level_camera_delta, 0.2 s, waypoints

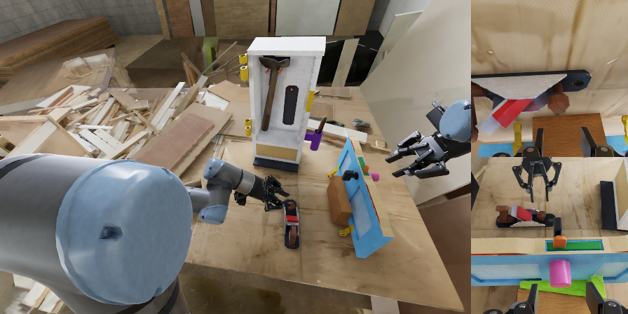R 412 481 354, -60 79 9, 15 0 99, 50. L 120 654 360, 79 61 -6, 12 -6 99, 40. Camera 734, -8 74 67, 99 10 0

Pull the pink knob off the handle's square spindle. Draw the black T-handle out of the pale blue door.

R500500500500500500499 L522453504542534498490
